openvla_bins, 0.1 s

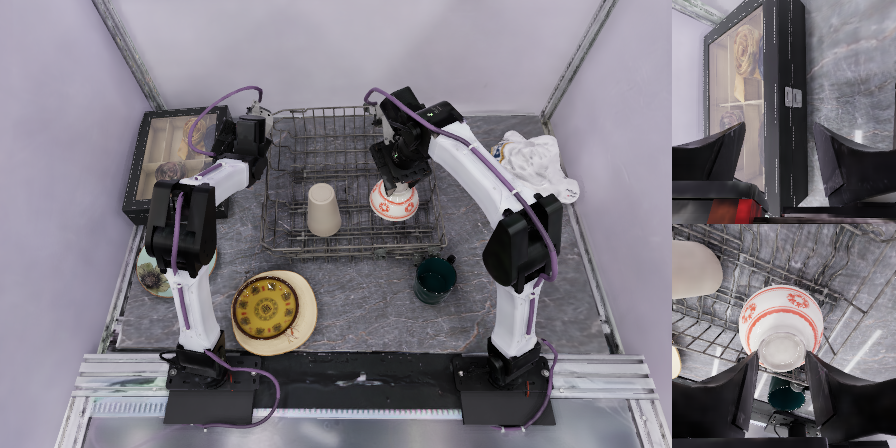R 139 -86 933, -13 19 97, 92 -34 19, 51. L -275 -181 1088, -42 -39 82, 80 28 54, 76. Camera 950, -4 -50 -87

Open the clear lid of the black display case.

128 128 128 129 128 128 28 127 130 135 129 129 128 226
